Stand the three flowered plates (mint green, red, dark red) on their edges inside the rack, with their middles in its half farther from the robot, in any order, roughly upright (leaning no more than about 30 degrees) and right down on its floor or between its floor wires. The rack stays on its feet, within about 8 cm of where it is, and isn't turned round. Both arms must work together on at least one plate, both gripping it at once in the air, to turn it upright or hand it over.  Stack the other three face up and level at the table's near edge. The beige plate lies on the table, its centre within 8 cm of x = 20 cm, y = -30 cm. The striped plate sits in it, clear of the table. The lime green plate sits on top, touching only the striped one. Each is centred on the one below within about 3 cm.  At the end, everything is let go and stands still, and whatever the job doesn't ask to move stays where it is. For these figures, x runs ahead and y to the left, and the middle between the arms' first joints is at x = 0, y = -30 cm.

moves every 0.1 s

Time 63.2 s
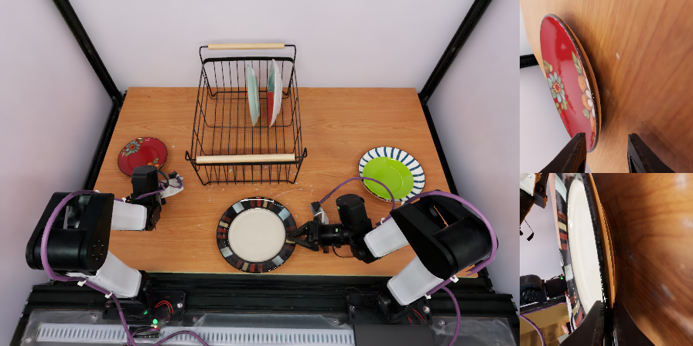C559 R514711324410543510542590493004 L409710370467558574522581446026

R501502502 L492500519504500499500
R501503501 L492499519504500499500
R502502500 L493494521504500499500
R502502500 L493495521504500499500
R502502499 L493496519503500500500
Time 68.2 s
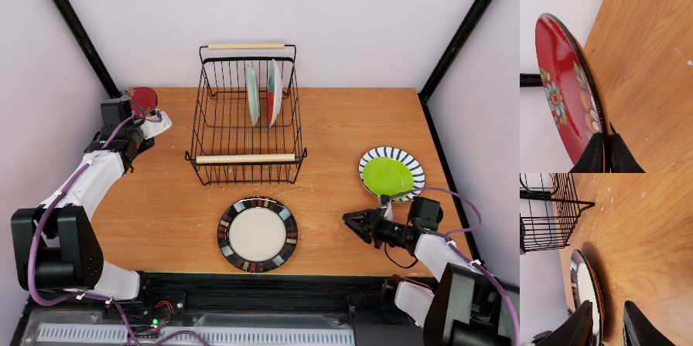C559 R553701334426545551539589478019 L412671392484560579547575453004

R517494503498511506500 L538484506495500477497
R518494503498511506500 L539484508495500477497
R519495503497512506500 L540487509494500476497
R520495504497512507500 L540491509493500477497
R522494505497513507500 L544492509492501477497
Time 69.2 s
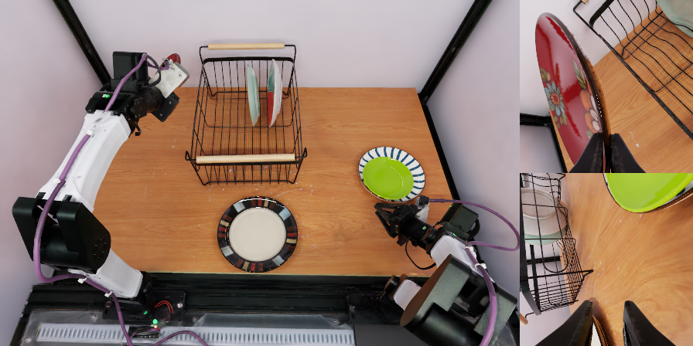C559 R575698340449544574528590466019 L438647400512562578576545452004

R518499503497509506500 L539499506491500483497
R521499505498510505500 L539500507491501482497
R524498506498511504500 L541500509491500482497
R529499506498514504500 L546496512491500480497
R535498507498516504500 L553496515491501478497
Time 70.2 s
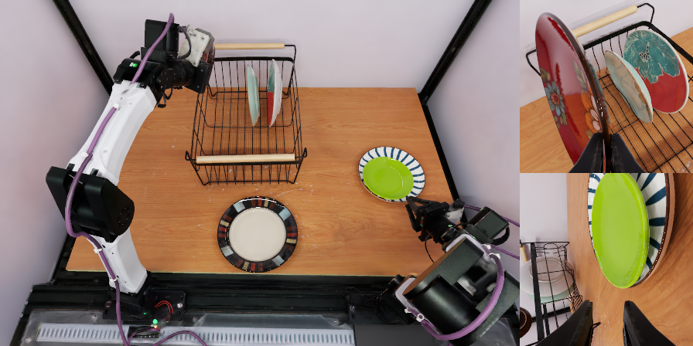C559 R598696344473545585514590458019 L463640410537559572588502453004

R527499505499512503500 L540541526486500474497
R519499504499509503500 L535535523489501478497
R514501503499507503500 L531534523492501480497
R510501502499505503500 L527532521494501482497
R507501501499504503500 L524533521495501483497
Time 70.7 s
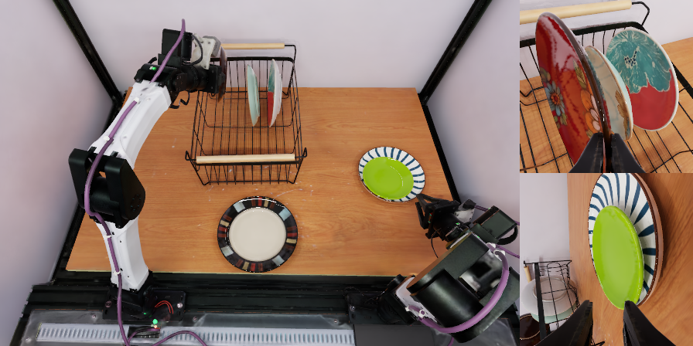C559 R604695345481545587510589456019 L470651417547558566588477458004

R506501501499503503500 L521535517494502487497
R504502500499503503500 L519536514494503489497
R503502500499502503500 L516534511495503492497
R502503500499502503500 L513530509496503493497
R502503500500502503500 L511528508496503494497
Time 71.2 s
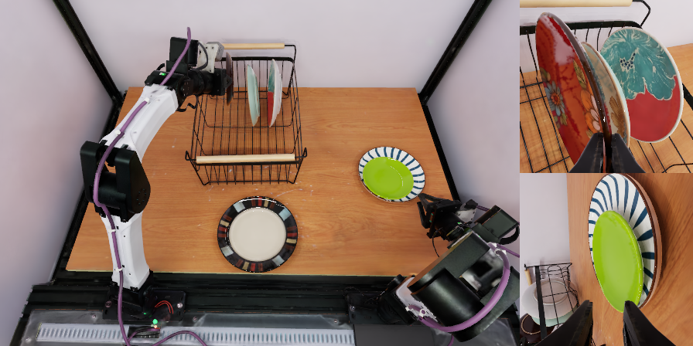C559 R605695346482545587509589456019 L474658421552556565585468459004

R501502500500502503500 L510527508496503495497
L509527507496502495497
L508528507496502496497
R498502499 L508527507497502496497
R498502498 L507527507497503497497
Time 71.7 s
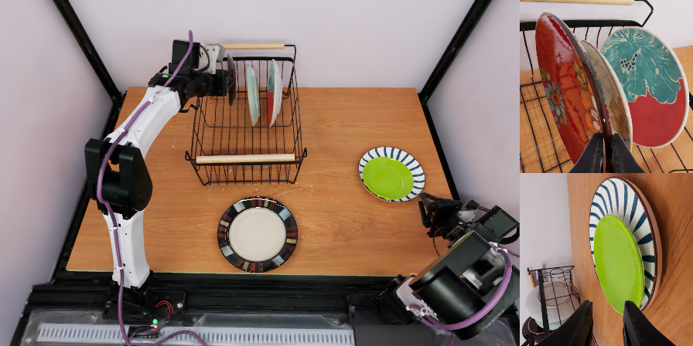C559 R606695346483545588507589456019 L475660423553555564585466460004

R498502498 L507526505497503497497
R497502498 L506524503497503497497
R497503499 L507521502497503497497
R497502499 L507520502497503497497
R497502499 L507519501497503498497
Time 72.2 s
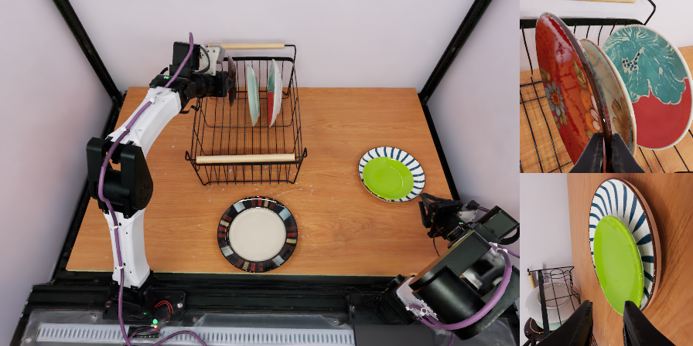C559 R606695346483545588506589456019 L475662424554555564584465459004

R497502499 L507519501497503498497
R497501499 L506519501497502498497
R498501500 L504515500497501499497
L503508500
L502499500
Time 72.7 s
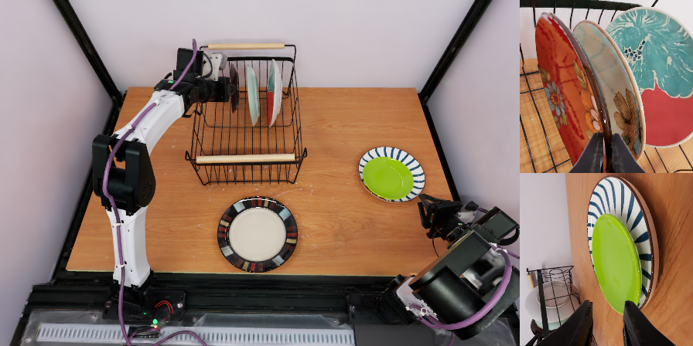C559 R605696345483545588506589455019 L476668424555557561583462460004

L501494499
L501494499
L501494499
L501495499
L501495499
L501495499
L501495499
L500495499
L500495500
L499495500
L499495500
L500495500
L500495500
L500495500
L499496500
R499504500500500499514 L500500501
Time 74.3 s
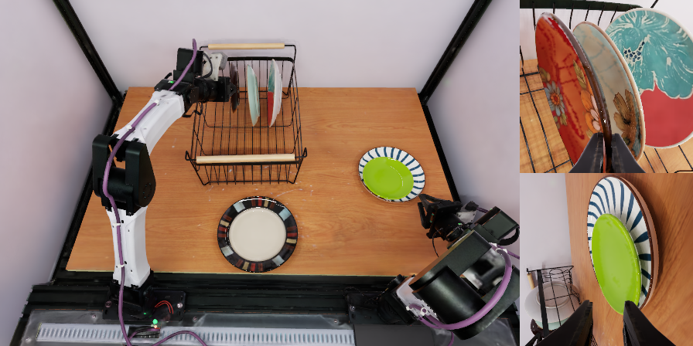C559 R605696345483545588506589455022 L476668424555556561583462459004

R498508501500499499514 L501505502
R496520502500500499509 L500516504499500500497
R494530504500500498500 L500526506
R492533509500500497500 L499537507498500500497
R495528514501500495500 L499546506497501501497
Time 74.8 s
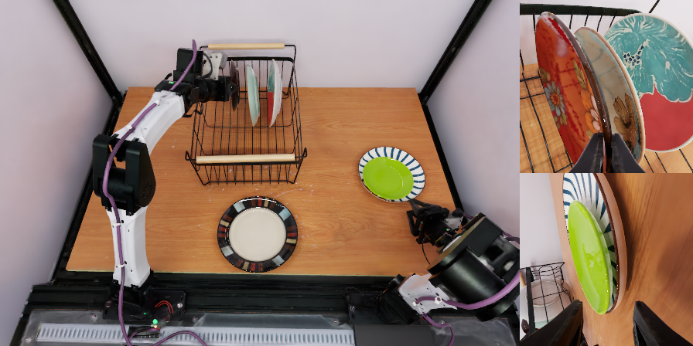C559 R601707345479547586503588453033 L476668425556554563583463459004

R503514515503501492500 L499548505495501501497
R507505518503503492500 L498550504494500502497
R508500520503503492500 L498547504495500503497
R506499518502503494500 L497542503495500504497
R505501516501504496500 L497539503496500506497
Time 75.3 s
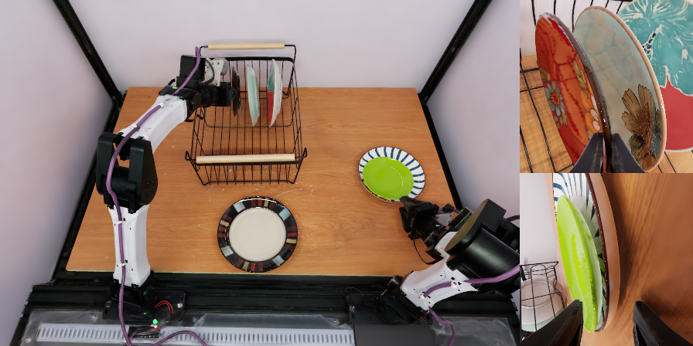C559 R599711350479546586507589455033 L476674426555556561583462459004

R507499515501504496500 L497538502496500507497
R506499515501504496500 L497537502497500509497
R506499514500503497500 L497536502497500509497
R507498515501504497500 L496536502496500509497
R507499515500504497500 L497536501496500509497
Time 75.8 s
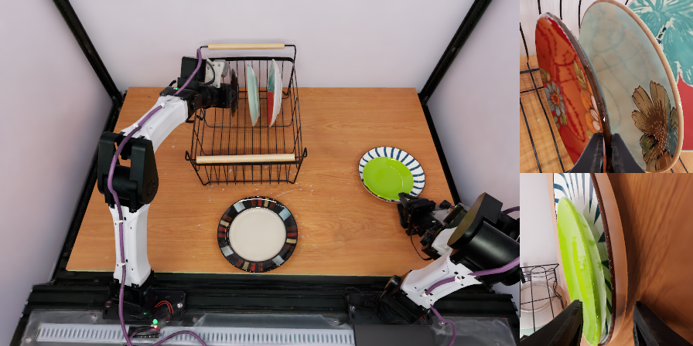C559 R599711353480545587508589455033 L475677426552558562585467459004

R508499514500504497500 L498534500495500508497
R508499511499504497500 L499531500495500507497
R509499508499504497500 L500529500496500506497
R508499507499503497500 L500527500496500505497
R508499506499503498500 L500526501496500505497
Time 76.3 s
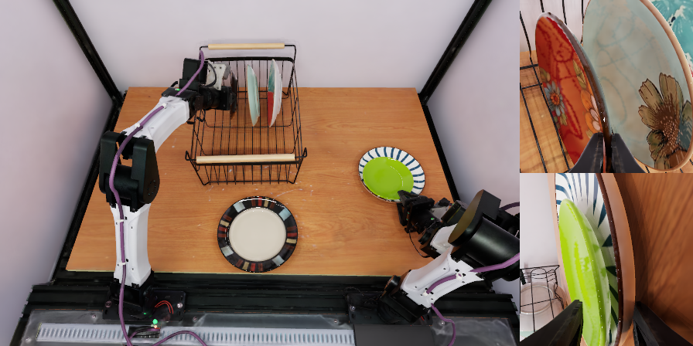C559 R599711355481545587508589456033 L475680426550561562586469460004

R508499506499503497500 L499524500496500504497
R506499505499503498500 L498517500497500503497
R503500503 L498507499
R502500501 L498501499
L498501500
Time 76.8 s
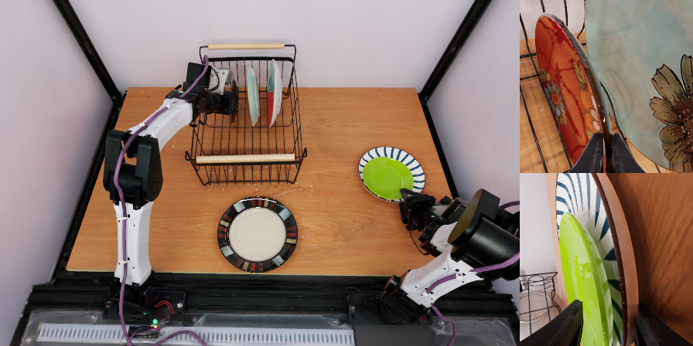C559 R601711357484547587509588454033 L475685426549563560587471460004

L498501500
L498501500
hold
hold
R499499500501499500467 L499501499499500500517
R500499500501499500467 L499501499499500500517
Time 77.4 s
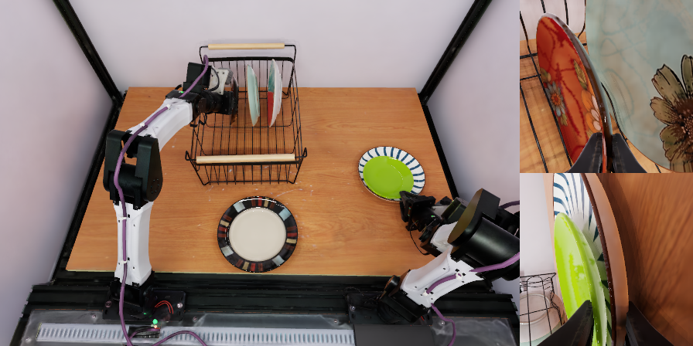C559 R601712356484548587508588453015 L475684427549563560587471460012

R500498501502499500482 L500501499499500500515
R500496501502499499489 L500505497
R500496502503499499489 L500507496
R499496502502499499489 L500507496
R499485503506499500490 L500507496
R499473504510499502490 L500507496
R499462506513499502490 L498504494
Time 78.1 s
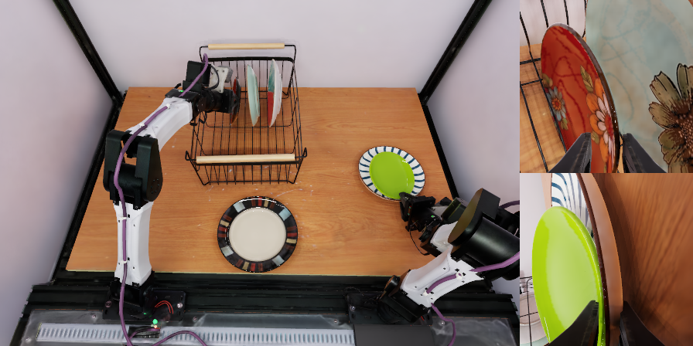C559 R601712356484548586506588453012 L475683427549563561587472459020

R497451508517499503490 L497502492
R497453509517498501490 L493497487
R497459509515496499490 L489490481
R497467508514495498490 L485478477
R497470508513495497490 L482464476
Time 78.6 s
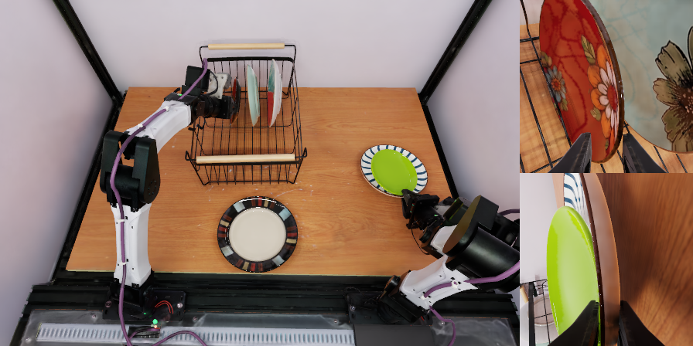C559 R601707356485544588500589455011 L473685422548566558587471461020

R497470508513495496490 L486451476503500498500
R497470508513495496490 L491447474503500498500
R498471508513495495490 L496460477
R499475507511495495490 L500464476
R500482506508497496490 L504466475
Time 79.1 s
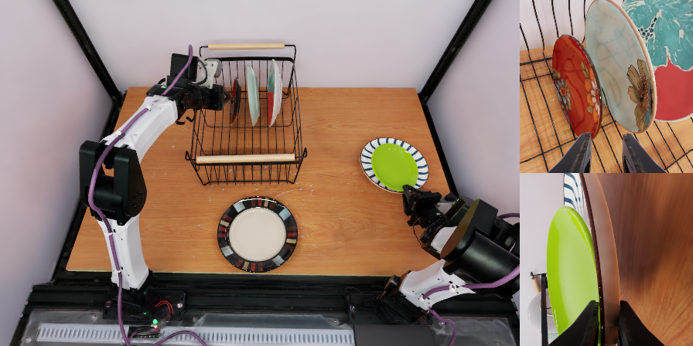C559 R599702357482537591502593463011 L470669417548562562587472460020

R501490504505499497490 L504474478496501500500
R503496503503500498490 L498467476
R503499502 L494458475
R500498501 L482456471
R497496502 L473455469503500498500
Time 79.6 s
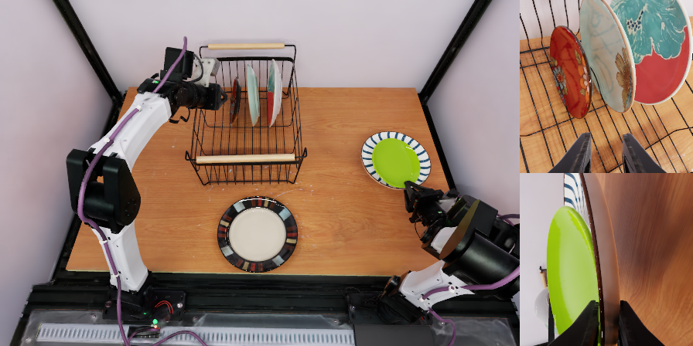C559 R600699359482533593505595468011 L468661409548565559588472461020

R497496501 L478467475503500498500
R493487503497501500490 L474480477
R487482505496500501490 L476492477
R482477506494498501490 L478498476496503499500
R484474507493498501490 L477496476497503499500
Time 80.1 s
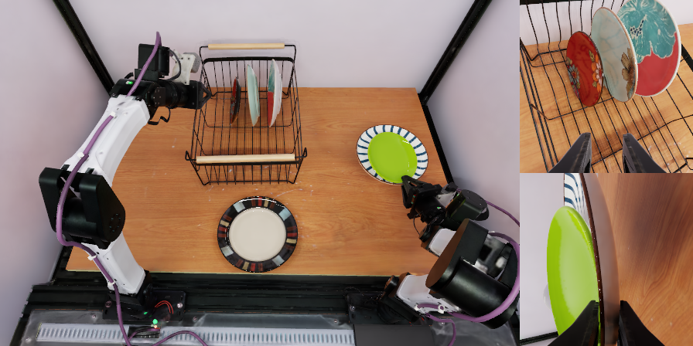C559 R594690359477530593508595471011 L458653403547563562588472462020

R488474508492499501490 L484492479498503499500
R490475507491499501490 L490493481499503499500
R488476504490498501490 L497496485499503499500
R486476501489497501490 L499499488498503499500
R483472498490495500490 L499500491498502498500
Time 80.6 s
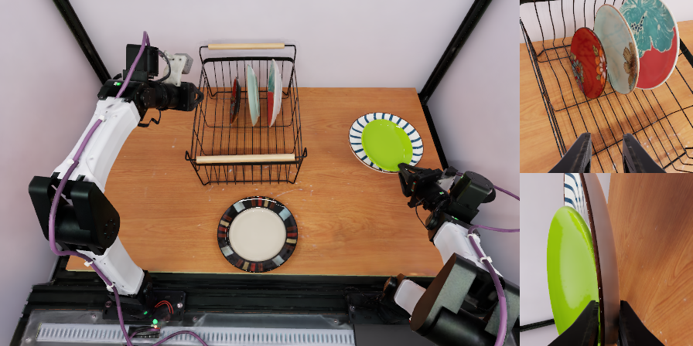C559 R587677361470533590509594468011 L455652400547564561588472461020

R480469495491493499490 L499499492499502498500
R477468491493491499490 L499498493
R474467487494490499490 L498498493
R476475488495491499490 L498497494
R473474485496489500490 L499497496
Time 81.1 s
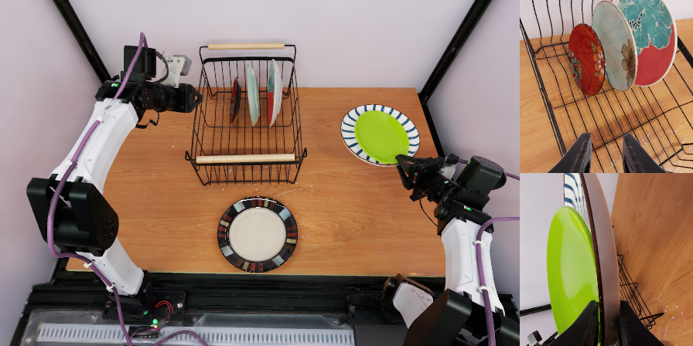C559 R581665358463536586512593467011 L455651398549563560587471460020

R471472482497487500490 L501498497
R471471481497487500490
R467468478499485500490 L501503500
R464468475500484500490 L500502500
R461470471500482501490
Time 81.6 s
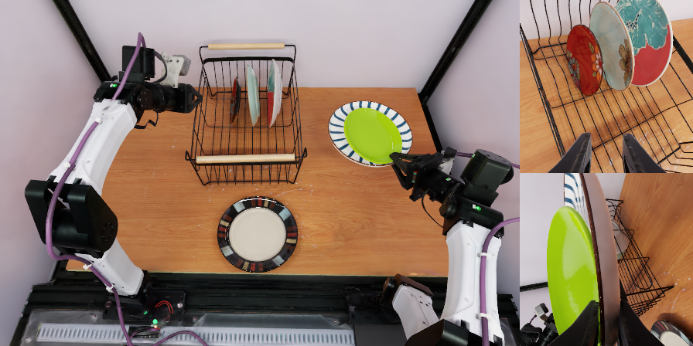C559 R572654352452535581517594469011 L455651398549563560587471460020

R469478476499486501490
R468481474499485502490
R466484471498484502490
R461483467498482502490
R466484471499484502490
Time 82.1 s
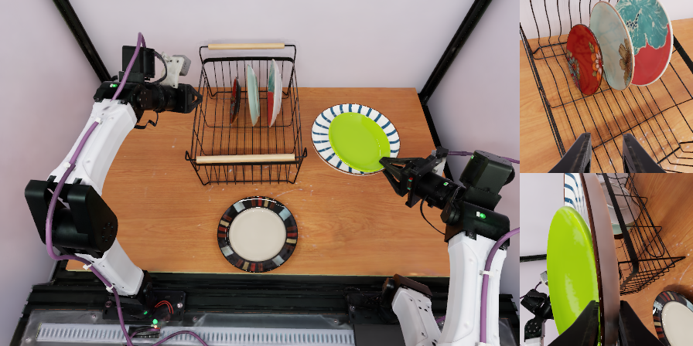C559 R562648344441532574521595475011 L455651398549563560587470460020

R464488468499482502490
R463494466498481502490
R460498462497479502490
R457504460497477503490
R457509459496477503490
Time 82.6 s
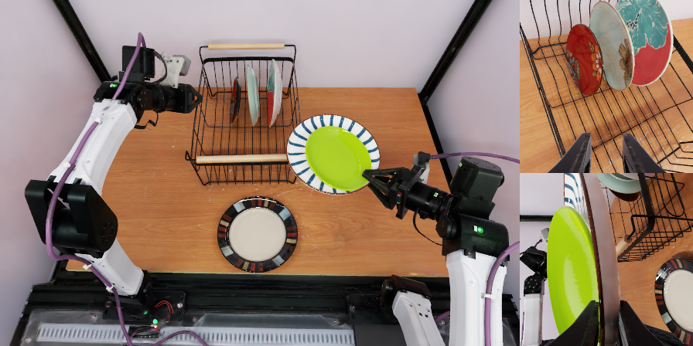C559 R549644333427529562525595484011 L455651398549563560587470460020

R459517459495477503490
R461529462492478503490
R465535465490480502490
R469534471491482501490
R472534476491484500490
